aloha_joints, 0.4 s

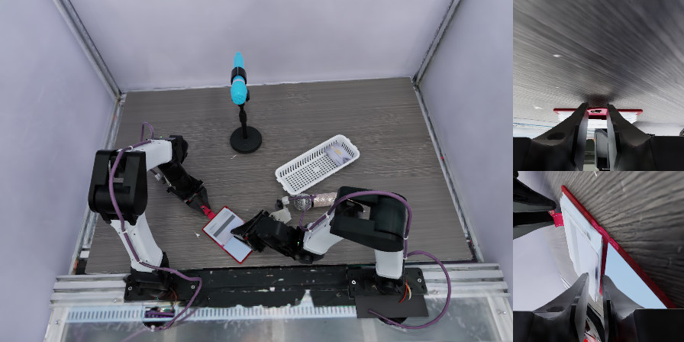R joints 72 107 32 41 20 101, 147 98 19, 55 66 -52, -32 -41 -85, 12. L joints -6 107 60 -55 15 -53, 232 207 14, -23 -25 -94, 75 -66 0, 19. Camera -196 -2 953, 51 4 -86, -1 -100 -5
[-0.110, 1.859, 1.050, -0.964, 0.268, -0.926, 0.21, 1.261, 1.864, 0.563, 0.720, 0.343, 1.770, 0.13]

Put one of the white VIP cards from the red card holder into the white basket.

[-0.110, 1.859, 1.050, -0.964, 0.268, -0.926, 0.00, 1.259, 1.858, 0.553, 0.728, 0.340, 1.771, 0.14]
